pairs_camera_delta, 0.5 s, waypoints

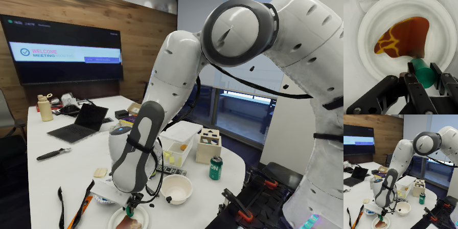R -174 373 606, -3 94 34, -93 -14 33, 28. Camera 609, 3 -94 -34

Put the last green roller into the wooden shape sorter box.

position x=+43 y=-74 z=+19 rotation rx=+0.3 ry=-9.4 rz=-3.4 grip=-28
